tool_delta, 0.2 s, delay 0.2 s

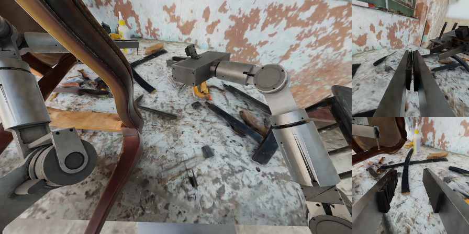R 15 272 407, -65 37 67, 74 9 67, 34. L -123 240 440, 91 14 40, 42 -13 -90, 3. Camera 482, 7 84 53, 100 -8 0

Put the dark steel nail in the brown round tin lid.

R434574473483444514500 L413453456536475475497
